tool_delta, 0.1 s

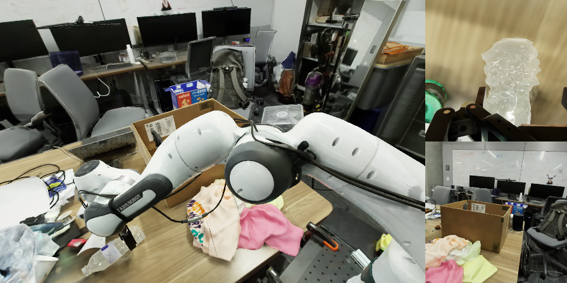R -349 702 398, 3 100 -2, 71 -4 -71, 83. Camera 754, -4 58 81, 100 6 0

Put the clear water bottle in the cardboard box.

R490486514504500499499
